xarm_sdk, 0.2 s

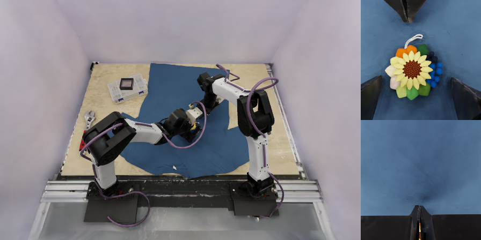R 365 -103 27, 2 1 -100, -74 -67 -2, 0. L 298 -40 26, 52 -60 -61, -75 -66 1, 88. Camera -110 11 855, 48 0 -88, 0 -100 0
right.set_servo_cartesian([365.5, -103.1, 26.5, -179.1, -0.4, -47.8])
right.set_gripper_position(0)
left.set_servo_cartesian([297.6, -39.9, 25.6, 179.4, -52.3, -48.3])
left.set_gripper_position(841)

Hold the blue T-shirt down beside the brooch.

right.set_servo_cartesian([356.9, -107.2, 12.5, -180.5, 0.2, -47.3])
left.set_servo_cartesian([307.2, -47.7, 29.1, 179.4, -54.9, -47.3])
left.set_gripper_position(850)
